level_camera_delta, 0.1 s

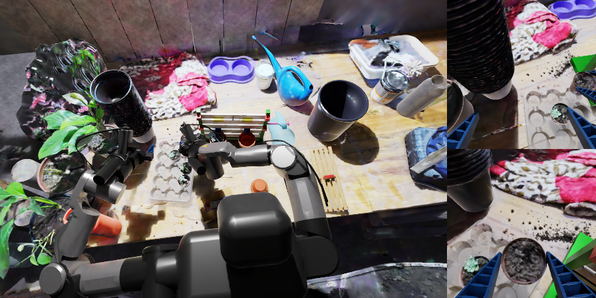R -181 1016 482, -46 64 62, 80 0 60, 55. L -349 899 405, 10 60 79, 99 2 -14, 101. Camera 1137, -2 92 39, 100 2 0

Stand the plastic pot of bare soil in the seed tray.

R499508500500500500459 L500500500500500500500
